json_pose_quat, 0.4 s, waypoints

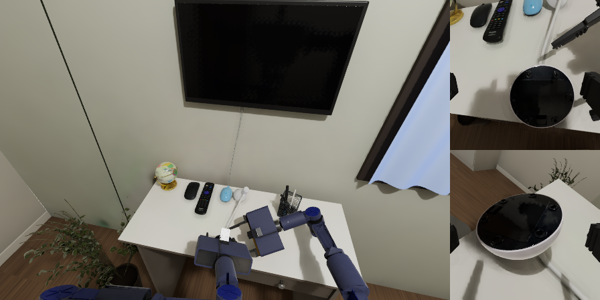R 462 -59 69, -13 93 -35, 85 28 44, 82. L 431 0 132, 79 6 -61, -10 -97 -23, 82. Base. Camera 40 -3 783, 80 -2 -60, -2 -100 1
{"right": {"position": [0.462, -0.059, 0.069], "rotation": [0.326, -0.374, -0.732, -0.468], "gripper": 0.082}, "left": {"position": [0.431, 0.000, 0.132], "rotation": [0.080, -0.891, 0.094, -0.437], "gripper": 0.082}, "base": [0.000, 0.000, 0.000]}

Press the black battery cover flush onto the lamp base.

{"right": {"position": [0.462, -0.061, 0.074]}, "left": {"rotation": [0.080, -0.891, 0.094, -0.436]}, "base": [0.000, 0.000, -0.001]}
